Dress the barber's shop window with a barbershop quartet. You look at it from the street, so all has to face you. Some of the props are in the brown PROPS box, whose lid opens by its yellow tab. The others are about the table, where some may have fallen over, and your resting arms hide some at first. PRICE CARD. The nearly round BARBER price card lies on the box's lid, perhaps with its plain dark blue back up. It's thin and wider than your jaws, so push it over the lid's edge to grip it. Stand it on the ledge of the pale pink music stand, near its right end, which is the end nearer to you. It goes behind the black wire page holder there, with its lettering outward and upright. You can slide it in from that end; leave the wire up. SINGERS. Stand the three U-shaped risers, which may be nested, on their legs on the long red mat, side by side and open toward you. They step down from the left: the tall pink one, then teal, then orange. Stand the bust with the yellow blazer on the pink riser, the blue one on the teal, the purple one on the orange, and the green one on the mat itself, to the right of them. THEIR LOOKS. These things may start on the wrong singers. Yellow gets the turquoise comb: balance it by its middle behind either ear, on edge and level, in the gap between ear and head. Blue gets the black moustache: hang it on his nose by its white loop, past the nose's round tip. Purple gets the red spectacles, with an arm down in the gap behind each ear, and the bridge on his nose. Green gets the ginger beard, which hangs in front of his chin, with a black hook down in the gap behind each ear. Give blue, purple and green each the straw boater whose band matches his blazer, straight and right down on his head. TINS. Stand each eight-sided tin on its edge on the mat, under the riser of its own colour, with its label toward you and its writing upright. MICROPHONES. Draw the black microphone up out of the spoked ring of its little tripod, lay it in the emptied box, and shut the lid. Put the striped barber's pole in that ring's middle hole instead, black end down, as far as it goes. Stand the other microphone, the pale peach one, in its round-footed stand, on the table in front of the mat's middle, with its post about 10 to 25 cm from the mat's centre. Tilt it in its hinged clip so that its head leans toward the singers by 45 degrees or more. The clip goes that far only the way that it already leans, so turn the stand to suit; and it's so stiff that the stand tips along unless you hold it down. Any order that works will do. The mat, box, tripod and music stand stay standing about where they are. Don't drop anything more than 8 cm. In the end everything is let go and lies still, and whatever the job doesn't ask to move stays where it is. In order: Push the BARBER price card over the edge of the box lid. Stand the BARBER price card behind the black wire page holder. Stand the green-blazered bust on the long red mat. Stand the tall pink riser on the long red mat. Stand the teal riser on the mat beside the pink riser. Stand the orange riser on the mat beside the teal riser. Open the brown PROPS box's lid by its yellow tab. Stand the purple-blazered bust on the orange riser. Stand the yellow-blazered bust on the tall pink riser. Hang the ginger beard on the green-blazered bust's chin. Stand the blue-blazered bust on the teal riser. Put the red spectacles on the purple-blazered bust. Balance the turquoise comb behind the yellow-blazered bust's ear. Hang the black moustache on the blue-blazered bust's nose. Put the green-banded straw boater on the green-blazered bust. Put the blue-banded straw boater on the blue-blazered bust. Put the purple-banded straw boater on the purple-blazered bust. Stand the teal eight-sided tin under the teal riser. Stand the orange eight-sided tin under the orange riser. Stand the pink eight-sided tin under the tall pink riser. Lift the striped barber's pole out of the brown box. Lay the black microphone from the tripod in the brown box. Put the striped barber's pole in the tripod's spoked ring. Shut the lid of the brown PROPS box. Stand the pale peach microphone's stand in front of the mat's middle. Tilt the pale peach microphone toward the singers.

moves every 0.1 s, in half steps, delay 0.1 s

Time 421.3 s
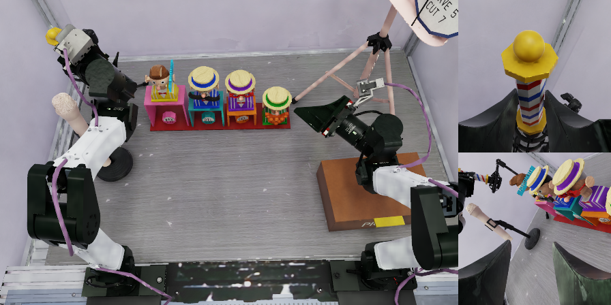C560 R538677386430490570536580548043 L401644411422476558563473573027

L497504505500498500490
L495502504500498500490
L496500502
L495502504500498500490
L494506506500498500490
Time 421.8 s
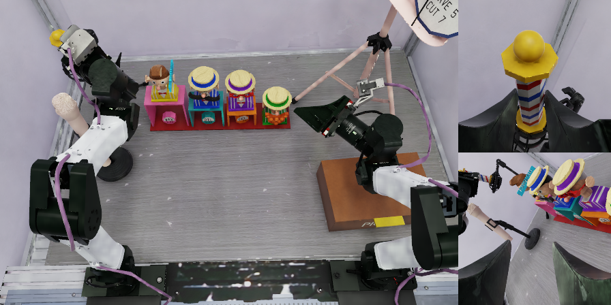C560 R538677386430489570536580548043 L401647413422478559563476574027

L494502506
L495500504
L494498501
L494498501
L494498501
L494498501
L496498502
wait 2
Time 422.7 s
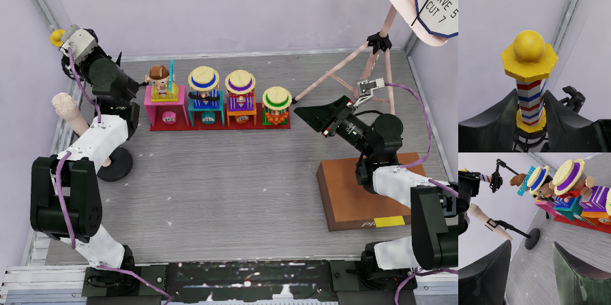C560 R538677386430489570536580549043 L400648414422478559563476574027

hold
hold
L499498497500500500540
L499500497500500500540
L499500497500500500540
L499500497500500500510
